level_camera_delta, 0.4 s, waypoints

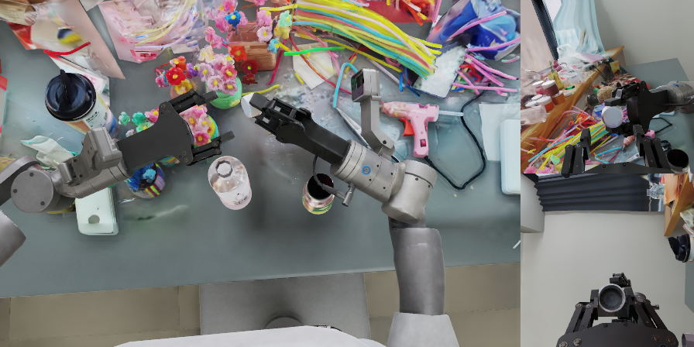R -41 606 234, -85 -30 43, -30 95 7, 31. L -94 602 217, 92 -6 38, 38 17 -91, 52. Camera 912, -6 97 22, 100 6 0

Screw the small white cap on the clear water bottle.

R497497503499500501469 L503501501502501499501
